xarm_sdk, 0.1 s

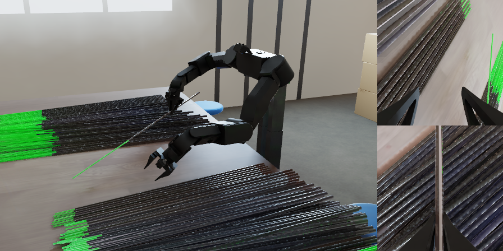R 358 -343 116, 34 34 -88, 72 -70 0, 9. L 671 391 121, 66 -23 -71, 55 -50 67, 60. Camera 987 1688 805, -32 -88 -34, -94 34 0
right.set_servo_cartesian([358.2, -342.9, 116.0, 179.7, -28.9, 45.8])
right.set_gripper_position(77)
left.set_servo_cartesian([671.2, 391.2, 120.6, 136.8, -11.8, 58.2])
left.set_gripper_position(508)

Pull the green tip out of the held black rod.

right.set_servo_cartesian([395.2, -343.7, 116.8, 180.0, -29.8, 40.3])
right.set_gripper_position(0)
left.set_servo_cartesian([666.2, 384.0, 113.7, 142.1, -13.4, 52.1])
left.set_gripper_position(348)
